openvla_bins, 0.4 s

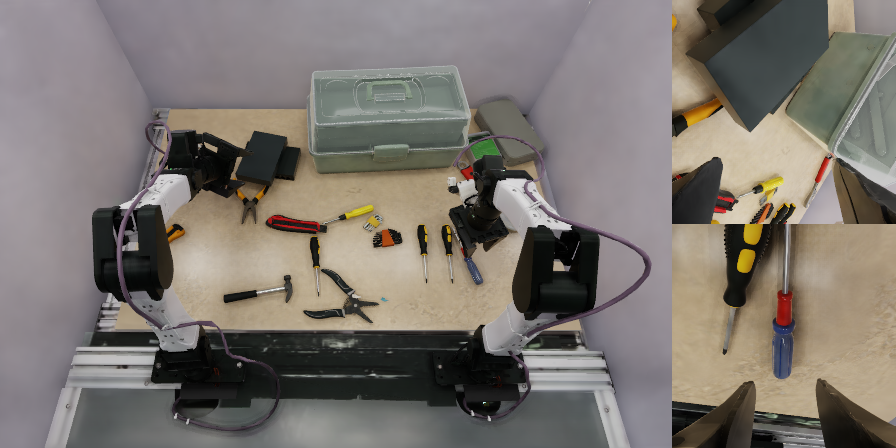R 336 57 991, 0 43 90, 95 -28 13, 43. L -235 -142 1039, 31 -29 90, 34 -85 -39, 82. Camera 975, 1 -48 -88

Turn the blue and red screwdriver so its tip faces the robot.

131 132 126 124 126 123 120 128 128 128 128 128 128 226
